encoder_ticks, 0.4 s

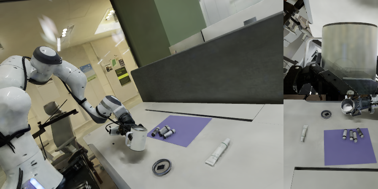R joints 54 52 -31 -122 -27 123 114, 417 -49 101, -18 -88 -43, 86 8 -51, 85. Camera 169 -671 429, 49 85 -19, 76 -53 -39
2661,2641,1691,662,1739,3443,3345,85

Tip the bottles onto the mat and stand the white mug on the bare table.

2727,2733,1661,687,1752,3457,3608,44
